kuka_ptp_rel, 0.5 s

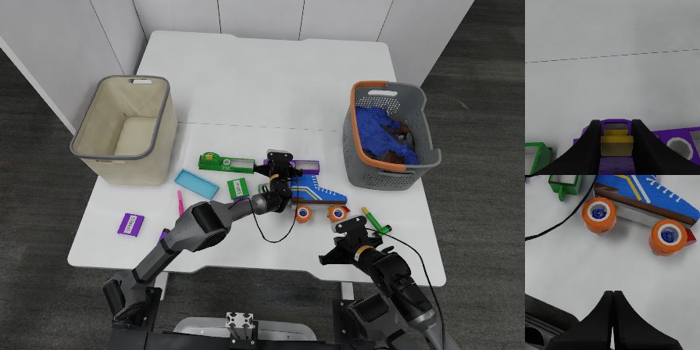R joints 29 38 -28 -8 51 10, 169 -237 190, 53 22 -82, 38 -93 0, 0. L joints -52 146 -110 -97 -48 73, 491 -71 85, 90 4 -44, 0 -100 -9, 21. Camera -98 -29 973, 51 1 -86, 5 -100 2

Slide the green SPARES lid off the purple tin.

L: PTP_REL {A1 -0.16, A2 -0.38, A3 0.62, A4 0.26, A5 -0.12, A6 -0.27}
L: GRIP(40.0)
